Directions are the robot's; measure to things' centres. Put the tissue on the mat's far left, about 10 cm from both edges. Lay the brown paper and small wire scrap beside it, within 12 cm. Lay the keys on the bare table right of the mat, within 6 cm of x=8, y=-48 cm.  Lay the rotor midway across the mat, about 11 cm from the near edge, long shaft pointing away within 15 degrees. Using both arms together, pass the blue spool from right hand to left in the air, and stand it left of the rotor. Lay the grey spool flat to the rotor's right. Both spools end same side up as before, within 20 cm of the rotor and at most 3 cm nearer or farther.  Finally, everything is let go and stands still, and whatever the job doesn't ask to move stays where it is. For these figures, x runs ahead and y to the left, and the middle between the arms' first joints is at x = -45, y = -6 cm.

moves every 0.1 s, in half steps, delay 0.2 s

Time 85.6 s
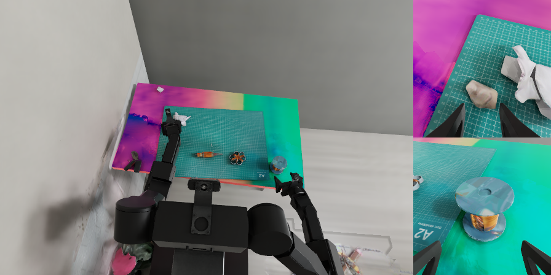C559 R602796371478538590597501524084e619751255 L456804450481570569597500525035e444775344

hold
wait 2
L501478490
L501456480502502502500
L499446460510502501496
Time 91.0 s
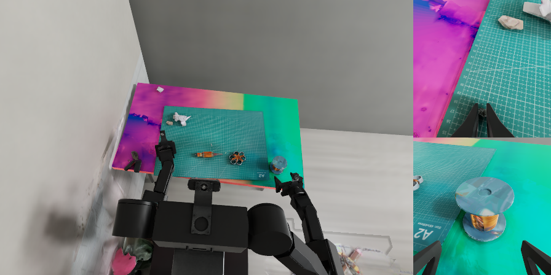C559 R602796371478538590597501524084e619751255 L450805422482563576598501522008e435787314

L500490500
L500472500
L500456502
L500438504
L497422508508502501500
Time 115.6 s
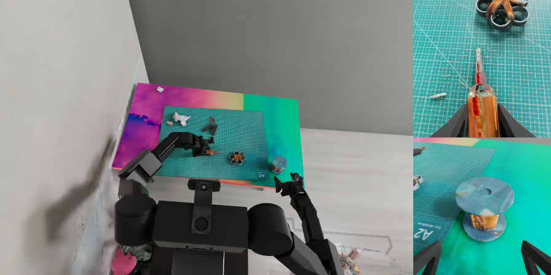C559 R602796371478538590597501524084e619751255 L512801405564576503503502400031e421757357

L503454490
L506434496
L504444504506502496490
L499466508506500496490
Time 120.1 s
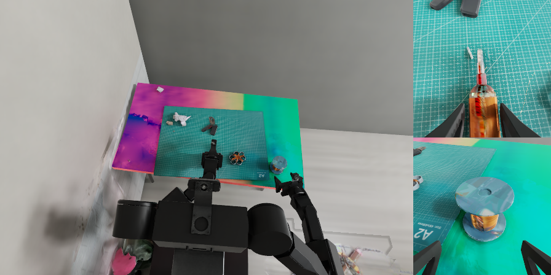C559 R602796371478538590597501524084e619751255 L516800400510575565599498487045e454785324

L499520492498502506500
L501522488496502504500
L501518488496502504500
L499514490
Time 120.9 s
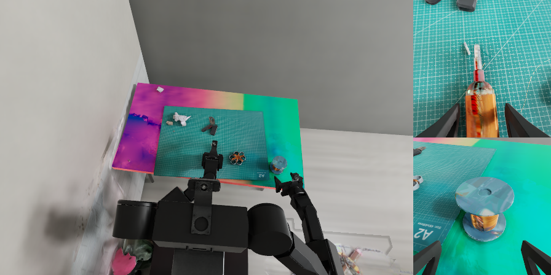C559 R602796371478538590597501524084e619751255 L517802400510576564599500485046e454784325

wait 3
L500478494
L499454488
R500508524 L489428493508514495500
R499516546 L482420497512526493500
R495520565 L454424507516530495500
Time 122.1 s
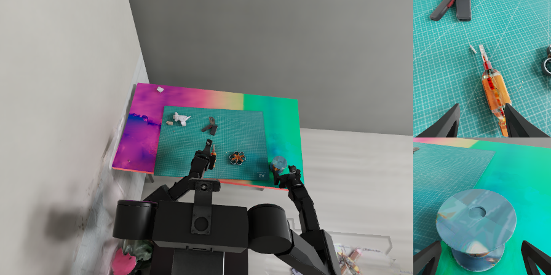C559 R601799384478537590597500524084e618757266 L507790396529574561591499458046e434781328

R493512517 L483464513510504497500
R491512515 L508474505506502496500
R491510513500500500460 L510478505504502496500
R493506509500500500460 L510480505
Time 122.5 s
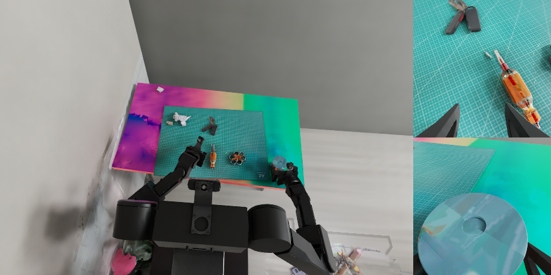C559 R601801387478538590597500524084e617759270 L500786398532571562588501453046e422778330

R496506504500500500464 L510480505
R496504504500500502484 L510482503
R496506504500500502490 L508488501
R496506504500500502490 L506494502
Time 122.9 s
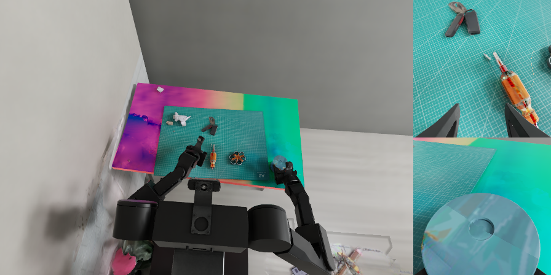C559 R600801388478537590597500524045e617760271 L501785398533570563588501452046e423778330

R496506502498500500490 L502496502
R496500500 L500498502
R494494498
R494478498
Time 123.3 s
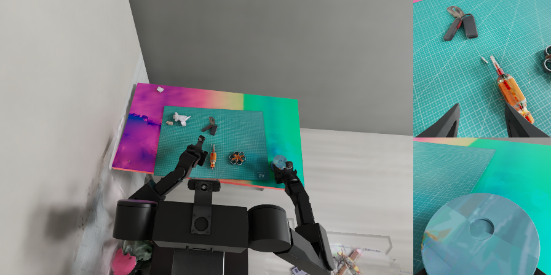C559 R600801389478537590597500524045e616760272 L502784398534570563588500452046e423778331

R496466498
R500462498
R502460498
R506464498
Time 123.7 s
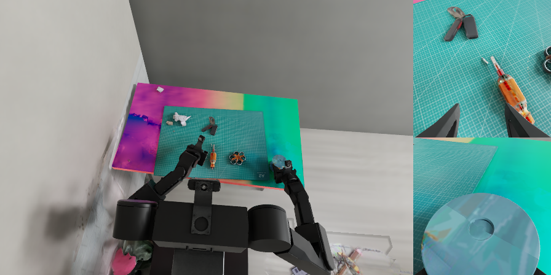C559 R599800389478540589597500524045e616760272 L502784399534570563588500452046e423778331

R506464498
R510464497
R510464497
R512464499
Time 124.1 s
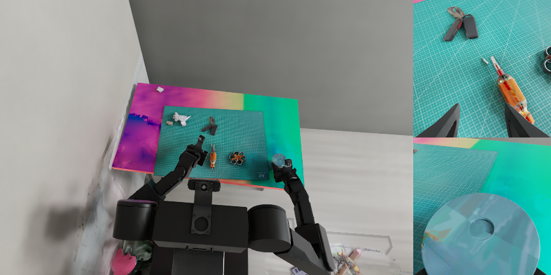C559 R598797389478539589597501524045e617760271 L502784399534570563588500452046e423778331

R510466499
R510472497
R510478497
R510482495
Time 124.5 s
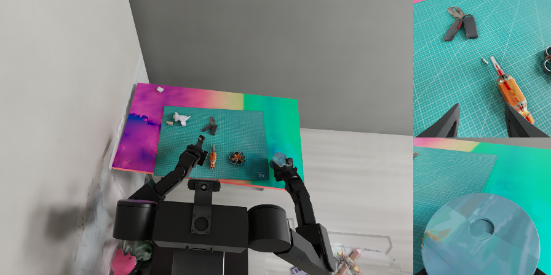C559 R598794389478539589597501524045e617759271 L502784399534570563588500452046e423778331

R510482497
R510482497
R510480497
R510486497
R504494498
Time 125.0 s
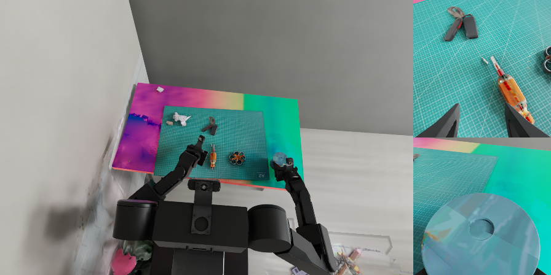C559 R599792389478539589597500524045e618758270 L502784399534570563588500452046e423778331

hold
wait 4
R477488508500486500490
R451478516500472500490
R438476527502468498490
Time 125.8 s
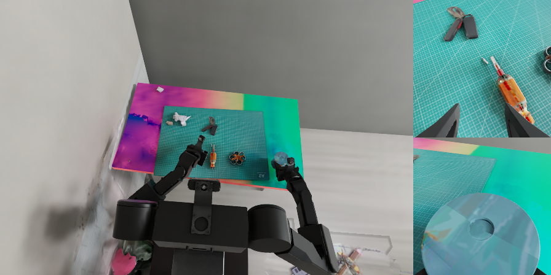C559 R598791388475539589596501527045e619757272 L502784399534570563588500452046e423778331

R432476535504466500490
R452490526502476500490
R458498523500478500490
R446498524498472500490
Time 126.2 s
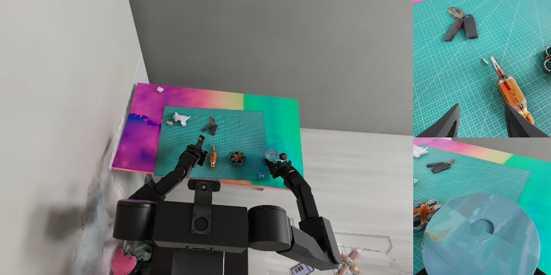C559 R584787391454537581587500549045e622755279 L502784399534570563588500452046e423778331

R456492527500478498490
R456488529502478500490 L502488502504512498540
R440496525500470500490 L502476504508526495540
R450498528500478500490 L489474511510518499539
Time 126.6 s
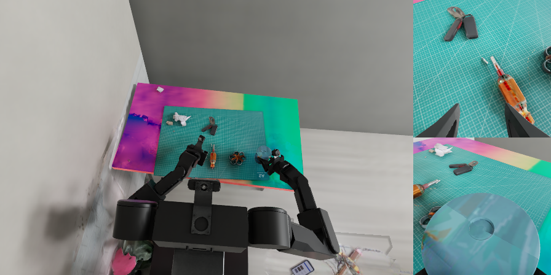C559 R574786394440538571577500564045e622755287 L504784397539569561585498448060e422777331

R450496530500478500490 L482466521512516499519
R432500525500470502490 L501464512510526495508
R434498529500476504490 L491470515510518499500
R436496531500478504490 L489468519510518497500
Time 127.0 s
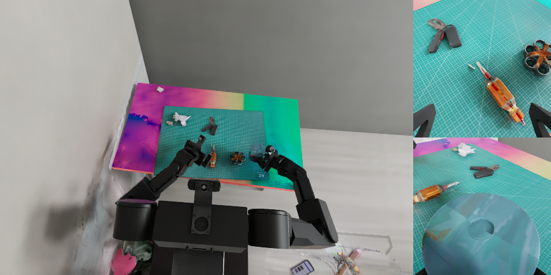C559 R565785396428539557562500579045e622754297 L505780397552565555574497433097e416773333

R430502525500470500490 L499468514510526495500
R438498529500476502490 L488476521510516499500
R434494531502476502490 L486480525506516500500
R428500525500470500490 L495480516506524496500
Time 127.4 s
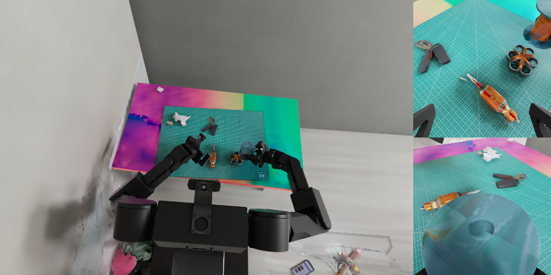C559 R553784399418538543547500588045e618755310 L505774399563560550563499422097e411768337

R436500531500478500490 L488482525508516499500
R430494531500476502490 L486484527504516500500
R425502520500468500490 L497480518504524496500
R436500529500476500490 L490482527506514498500
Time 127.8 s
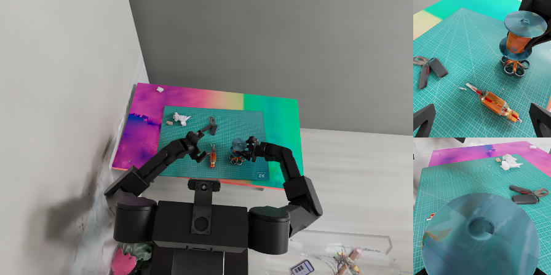C559 R543783401411538527529500596045e613755322 L507770398574556538547498412097e407763341

R430492527500478502490 L490486527504514498500
R435500519500474498490 L497488516502520496500
R434498523500476500490 L494486527504516500500
R449492522500486502490 L490494523504506502500
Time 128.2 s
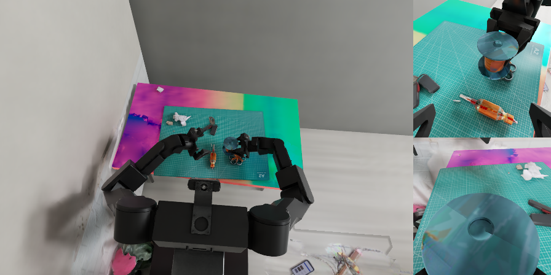C559 R533784403408539510511500599045e606753334 L508766400582550527532498405097e405759345

R459494515500488500490e481470548 L495502514502506502500
R465500509500486498490e485462547 L498506506500510500500
R469504508501484492490 L499500514500508500500
R473496514502490498490 L499498516502506500500
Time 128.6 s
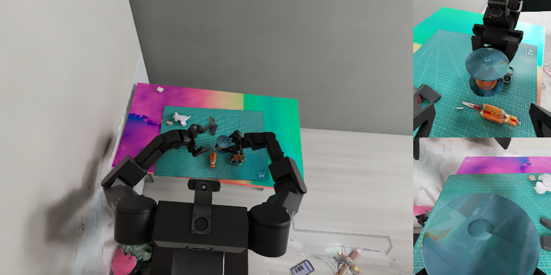C559 R525783404407537500500501600045e601751342 L508765402585548521524499403097e405756348

R465496511500490500490 L501498512500506500500
R462494507500490500490e481470538 L503500508500506500500
R467494510502490498490e485462539 L503500510
R477496508502488496490 L503500510502504502500
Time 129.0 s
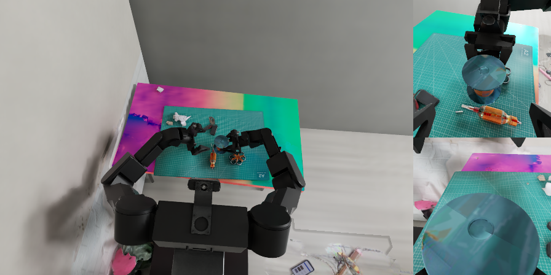C559 R522783405407536495496501600045e599747347 L508764403587547517519499402097e405754350

R481496513502494496490 L505498508500506500500
R477498508 L505498510
R474494504e487486519 L505498508
R480492505e491484517 L506500502
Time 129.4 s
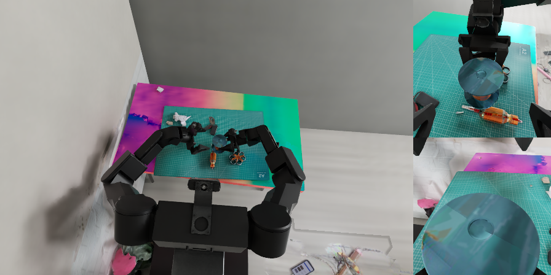C559 R521784406408538492492501600045e598743351 L508764404587547515517499401097e405753351

R488494507 L506498502
R493492511 L506498502
R491492509 L504498502
R490494507
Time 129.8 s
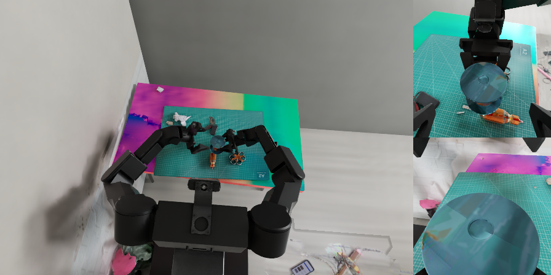C559 R519783405408538491490502600045e597742352 L508764404587547515517499401097e406753352

R490498503
R490498501
R494500500
hold
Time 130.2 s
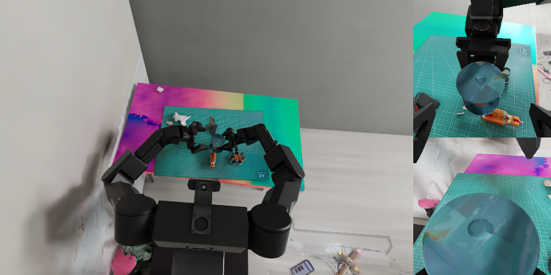C559 R518782406408538491490501600045e597742352 L508764404587547514517499401097e406753352

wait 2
L523512506
L541522511
L537520507
L526518504
